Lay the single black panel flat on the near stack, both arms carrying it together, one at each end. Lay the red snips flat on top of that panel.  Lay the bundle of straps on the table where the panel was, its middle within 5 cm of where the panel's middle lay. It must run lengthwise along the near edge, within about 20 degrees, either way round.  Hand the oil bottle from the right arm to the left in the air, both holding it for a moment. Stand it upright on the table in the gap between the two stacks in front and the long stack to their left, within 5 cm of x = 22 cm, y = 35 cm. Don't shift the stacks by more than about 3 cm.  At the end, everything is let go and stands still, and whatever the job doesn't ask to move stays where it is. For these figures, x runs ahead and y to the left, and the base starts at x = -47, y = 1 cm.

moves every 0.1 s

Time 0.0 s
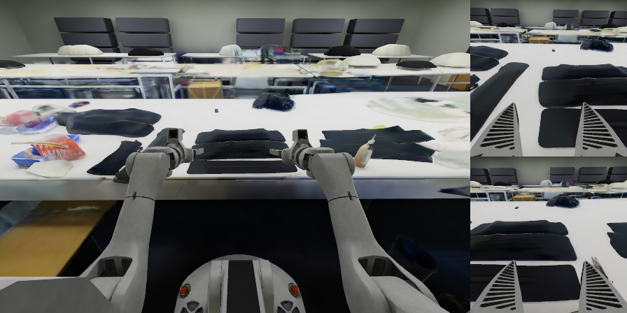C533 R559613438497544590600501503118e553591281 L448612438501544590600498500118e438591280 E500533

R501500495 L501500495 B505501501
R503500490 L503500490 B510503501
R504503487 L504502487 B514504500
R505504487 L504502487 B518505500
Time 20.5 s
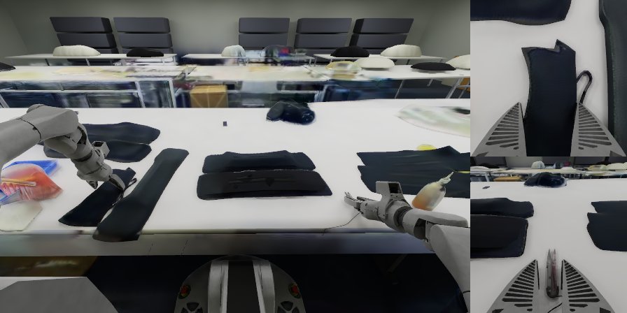C533 R621641390500555584600500500043e583598245 L367640402483592536599515507099e397530298 E500533

R502502500 L501503501
R502502500 L501502500
hold
hold
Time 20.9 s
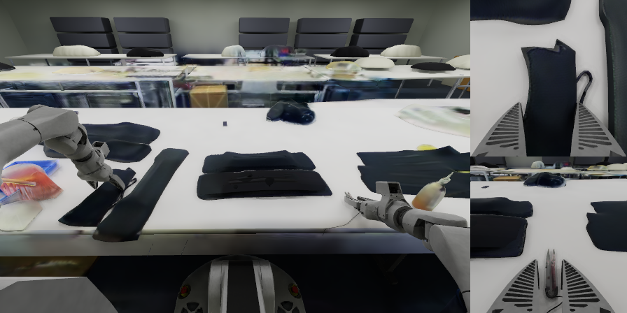C533 R621641390500555584600500500043e583598245 L367640402483592536599515507099e397530298 E500533

hold
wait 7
R500501499500500500460 L501501501500501501481
R500501499500500500460 L501500500500501501481
R500500499500500500477 L499500500500500501490
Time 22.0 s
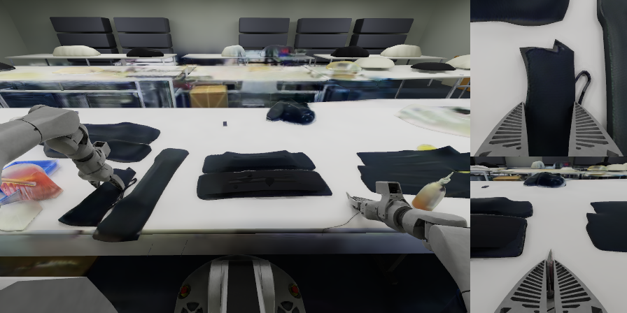C533 R621641390500555584600500500010e583598245 L367640402483592536599515507088e397530298 E500533

R499500499500500500491 L498500500500500500493
R499500499500500500491 L499500500500500500493
R499500499500500500491 L499500500500500500493
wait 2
R498491501 L499493500
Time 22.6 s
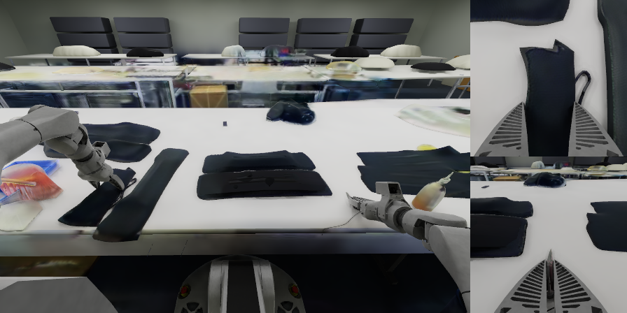C533 R621641390500555584600500500010e582598245 L367640402483592536599515507088e397530298 E500533

R496483502 L499487500
R492468505 L501477501
R490455509 L501470502
R476457516503494501491 L500465502
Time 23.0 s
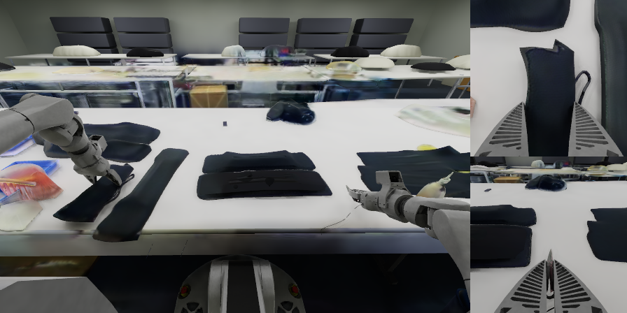C533 R617629391500555583600499501010e584598248 L367632401483592536599515507087e395526297 E500533

R465465521504489502491 L500463503
R454481525504484503491 L500469503
R450492527505482503491 L501475503e499482501
R450497527505481503491 L501486502e500485501
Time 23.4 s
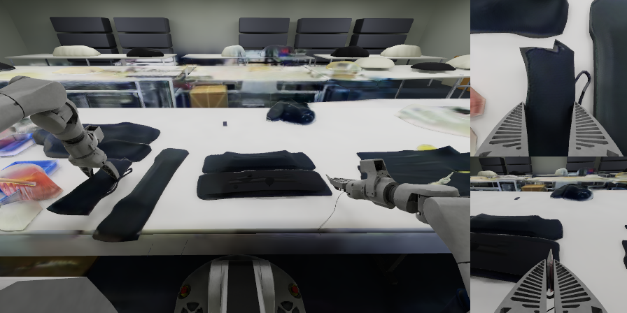C533 R598624400478550584597503523010e588596253 L368623400484592535599515506087e394521296 E500533

R450496527505481503491 L496486507
R456497526504483503491 L499493506
R459499525504484503491 L501498503
R474506518503490503491 L501498503
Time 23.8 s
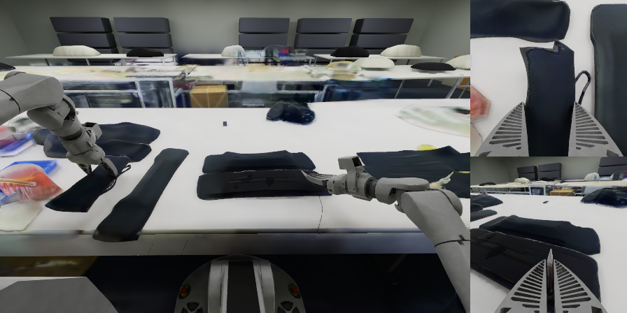C533 R579627408457546578589505546010e591594261 L367621402483592536599515507087e394519296 E500533

R489512511502495502491 L501498502
R495514505 L501499502e502492502
R499511503 Le502491503
R499504502 L496491505
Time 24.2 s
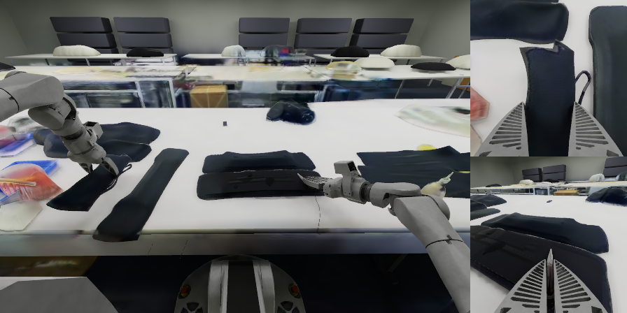C533 R578632410455545577587506548010e590594263 L368620403483591537599515506087e394518296 E500533

R498499502
R498498502 L499504496
R499498502 L499504496
R499498502 L501502499
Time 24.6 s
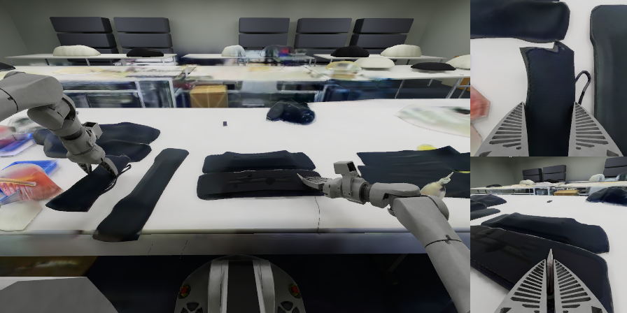C533 R577632410454544577587506548010e590594264 L367621402483592536599516507087e394517296 E500533

R499498501
L501499502
hold
hold
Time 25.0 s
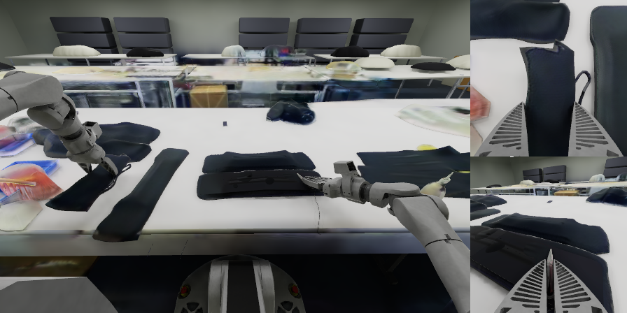C533 R577632410454544577587506549010e590593264 L367620402483592536599516507087e394517296 E500533

hold
hold
R500500500500500500528 L509500497500502500490
R500500500500500500528 L518500494500505500490
R501491498500500500520 L531501485499510500490
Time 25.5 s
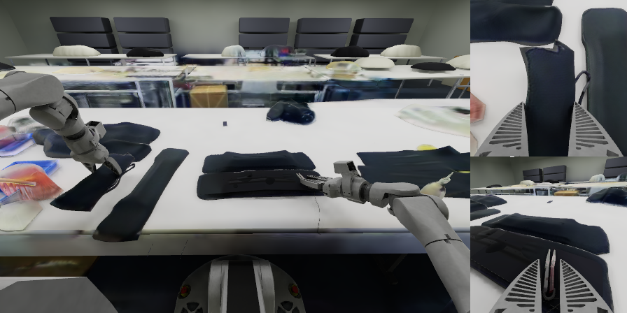C533 R577631410454544577587505549034e590593264 L373619402486591538599515501087e392517294 E500533

R502483496 L542501479499513501490
R508474491500502500500 L549501476499515501504
R510470486 L551502474498516501500e489495481
R523476479501508501500 L553501474499517501490e492493484
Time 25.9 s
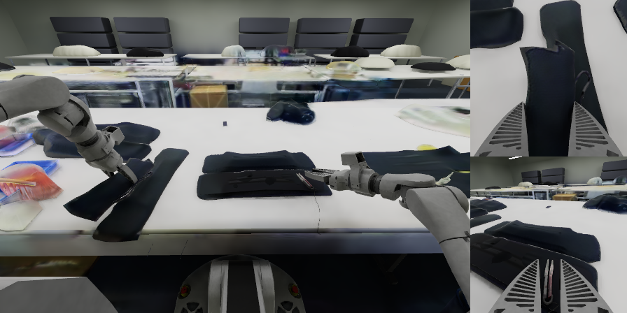C533 R582619408457543580589504546035e592594260 L395620393494592539597515479087e388517286 E500533

R536483474503514501500 L554494481501517501490
R542501469503519502500 L553495481501516501490
R547511468504522502500 L555499478500516500504
R549515467504522502500 L556500478499517500500
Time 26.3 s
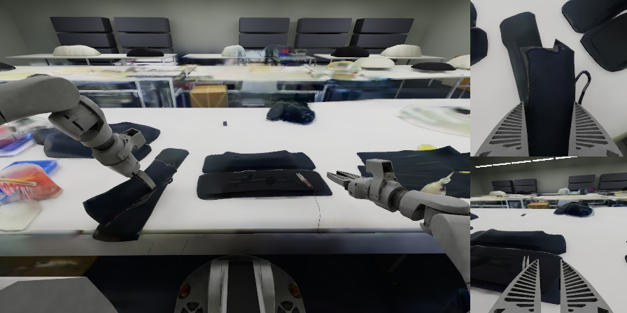C533 R601616398481536591598503520035e583598245 L418618385504592540589515457087e386516282 E500533

R551513467504522501500 L557499479500517500490
R553512468505523500500 L557500480500516501490
R553512468505523499500 L558501481500516501504
R554511468505523499500 L560502482499516501500
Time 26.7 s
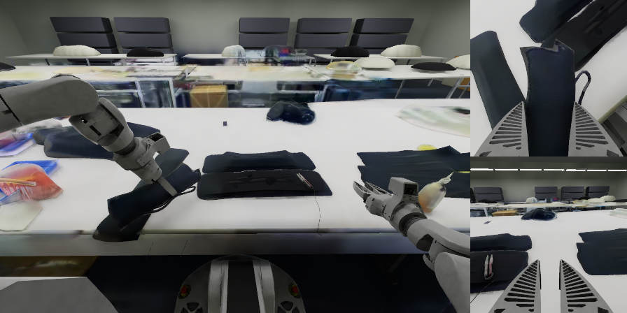C533 R624619386512528595599502487035e569599233 L442618378512592538577515439087e387517285 E500533

R555510468505524499500 L560502484499516501490
R555511468505524498500 L561500486500516500490
R554512468504523498500 L561500488500515500504e516499525
R554511469504523497500 L562501489500515501500e520497530
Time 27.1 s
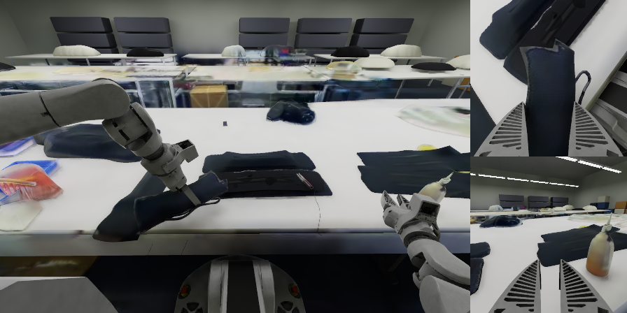C533 R646622375544520588589500455035e557598232 L466620372519592533563514423087e393519294 E500533

R554509471504523497500 L564495496502515500490
R545507475504519498500e499501508 L565497496502514499490
R538505480503516498500e506502506 L563501494501513500504
R528504486502511498500 L562502496500513500500e537493533
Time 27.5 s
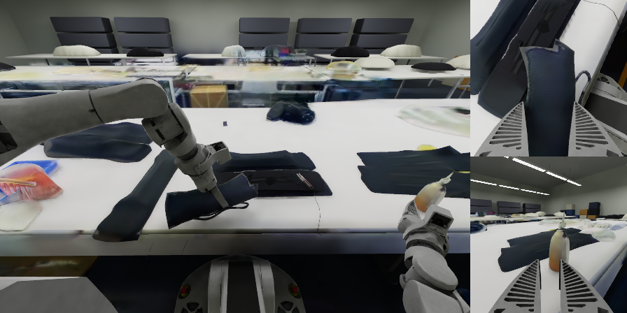C533 R664624365565514574575500434035e554598236 L492621370526592529547514413087e404519307 E500533

R518503491502508498500 L562502496500513501490e540488531
R511501494500504499500 L565495502502513500490
R505501497e510501493 L565498499502513499504
R503500498e512501491 L563502495501513499500
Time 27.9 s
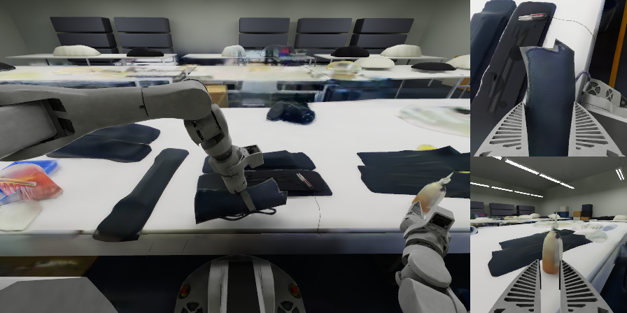C533 R667624365569512571572500430035e556599237 L516621369531592525531515406087e421517318 E500533

R502502496 L562504495500512500500e550487519
R502503496 L550513497500509500490e545490514
R501503497 L540517503502507499490
R501502497 L524526503501504500504
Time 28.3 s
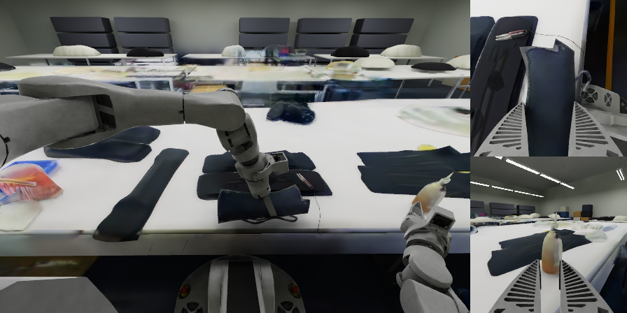C533 R667624364569512571572500431035e557599236 L534628369533592522520516403087e436516323 E500533

R501502498e508500494 L513531500
Re509500494 L506527499
L504522498500500499490
L502517498
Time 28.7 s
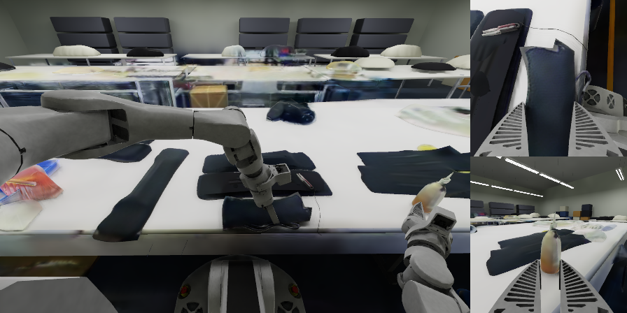C533 R668625364569513571572499430035e559599234 L537638369534592521519515403087e440521324 E500533

L500514499500500500504
L499508501e503501501
L500504500
hold
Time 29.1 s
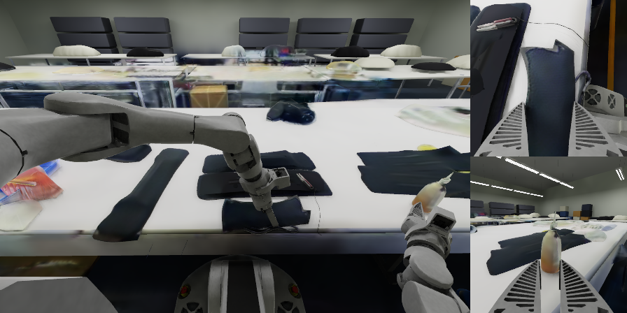C533 R668625364569513571572500430035e559599234 L536640369534592521520515403087e440522324 E500533

hold
L500501500500500500490
L500500500500500500504
R506503504501500500540 L500500500500500500519
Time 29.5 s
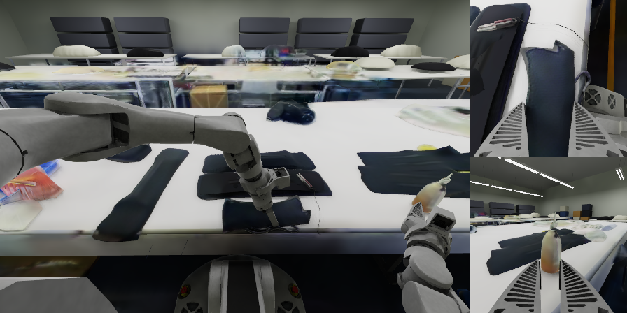C533 R668625364569513571572500430045e560599235 L537640369534592521520515403090e440522324 E500533

R511507509501500500540 L500500500500500500519
R519508517501500500540 L500494500500500500512
R523509522501500500535 L500487500
R524507523501500499523 L499475500
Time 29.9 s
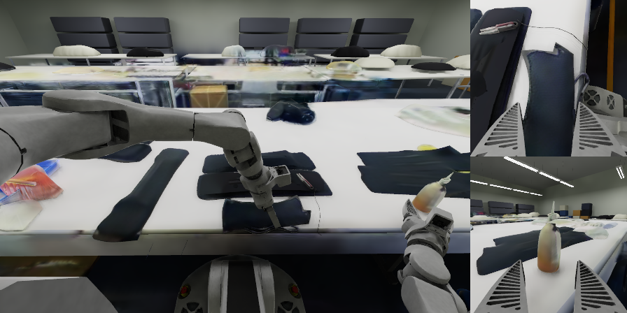C533 R675631369569513571571500430101e564600243 L537637369534591521520515403103e440520324 E500533

R524505524501500499508 L498468500
R523502523 L498467502
R521500523 L498469502
R520498522 L498476501
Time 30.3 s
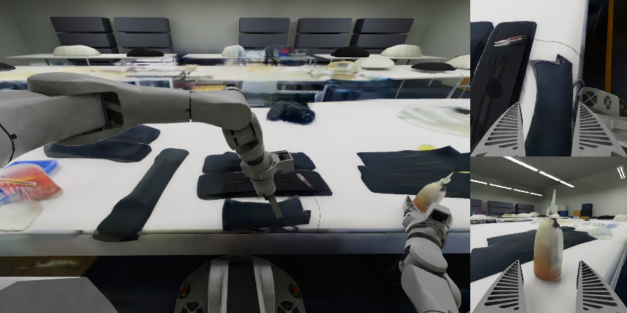C533 R684635377569513571571499430104e571599254 L537625369534591522520515403103e439513324 E500533

R519496521 L498483499e501481499
R516495518 L498491498e503484499
R513495515 L501493504
R508495510 L501497501
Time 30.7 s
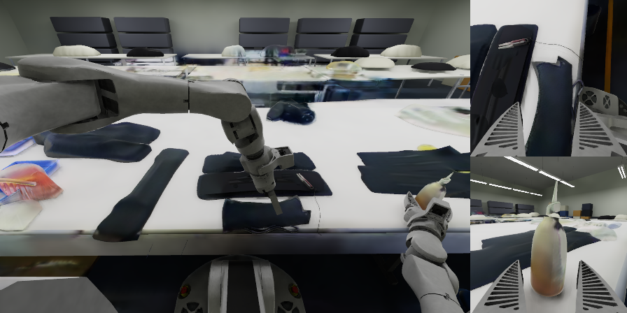C533 R689635383570513571571499430104e575598261 L536622369534592522520515403103e439509323 E500533

R503495505
R501496503
R501497502
R501497502
R501497502
R500497502
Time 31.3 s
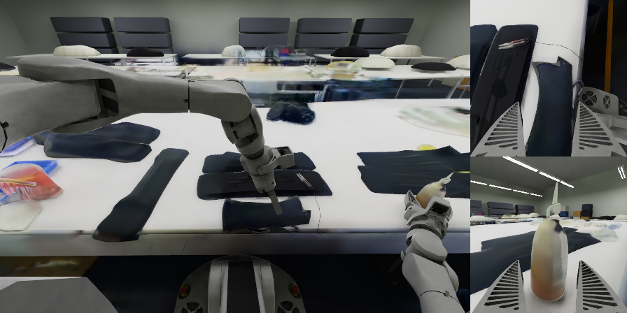C533 R689634384569512571571500430104e575597263 L536622369534591522520515403103e439509323 E500533

R500498501
hold
hold
hold
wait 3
